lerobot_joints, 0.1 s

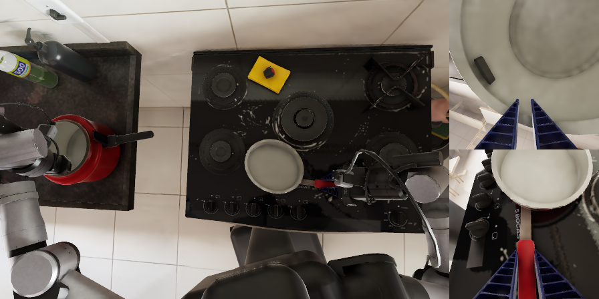R joints 26 -42 -27 -123 -99 89 -153, 179 -252 1, 18 75 -64, 89 -39 -22, 25. L joints -97 66 -88 -43 86 91 109, 471 505 144, 0 36 -93, -35 -87 -34, 20. Camera 280 -100 896, 11 12 -99, -31 -94 -15
{"right_j1.pos": 26.0, "right_j2.pos": -41.7, "right_j3.pos": -27.2, "right_j4.pos": -122.7, "right_j5.pos": -98.7, "right_j6.pos": 88.6, "right_j7.pos": -152.9, "right_grip.pos": 24, "left_j1.pos": -96.9, "left_j2.pos": 65.5, "left_j3.pos": -88.2, "left_j4.pos": -43.0, "left_j5.pos": 86.1, "left_j6.pos": 91.1, "left_j7.pos": 109.5, "left_grip.pos": 20}

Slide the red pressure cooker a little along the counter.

{"right_j1.pos": 26.9, "right_j2.pos": -41.9, "right_j3.pos": -28.1, "right_j4.pos": -126.0, "right_j5.pos": -97.6, "right_j6.pos": 88.2, "right_j7.pos": -150.0, "right_grip.pos": 0, "left_j1.pos": -96.9, "left_j2.pos": 65.9, "left_j3.pos": -88.2, "left_j4.pos": -43.6, "left_j5.pos": 86.2, "left_j6.pos": 91.0, "left_j7.pos": 109.3, "left_grip.pos": 19}
